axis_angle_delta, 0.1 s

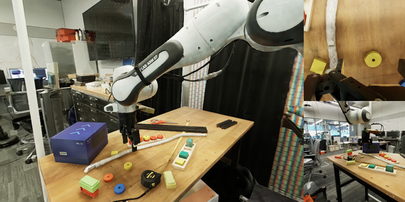R 610 154 76, -3 -1 -100, -99 15 3, 82. Camera 115 474 432, 71 -66 -25, -68 -73 -3

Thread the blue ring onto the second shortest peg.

position: -4.7 5.7 0.1; rotation: 0.05 -0.20 0.98 8.8; gripper: 8.2
